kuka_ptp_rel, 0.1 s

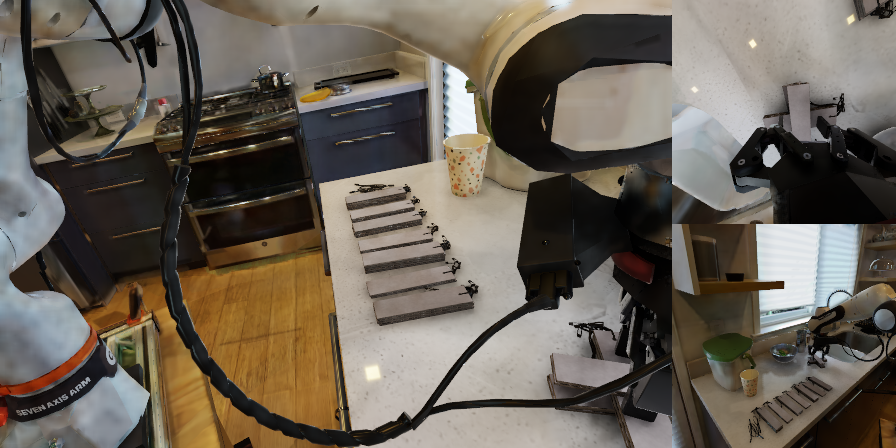R joints -26 32 -15 -92 10 123 12, 541 -426 36, 0 0 -100, 83 56 0, 63. Camera 241 -516 369, 33 80 -49, 87 -46 -17

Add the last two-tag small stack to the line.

PTP_REL {A1 -0.07, A2 0.12, A3 0.08, A4 -0.03, A5 0.18, A6 0.16, A7 -0.12}
GRIP(58.6)
